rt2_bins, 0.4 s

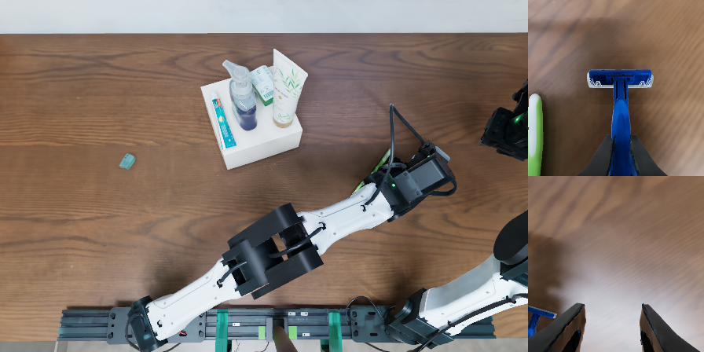R 359 -455 132, 16 -8 -98, -48 -88 0, 31. L 321 -310 43, 48 -50 -72, -72 -69 0, 10. Camera 65 33 788, 32 0 -95, 0 -100 0

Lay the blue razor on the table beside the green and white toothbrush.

0 128 128 128 128 128 128 168 129 128 116 128 128 129 247
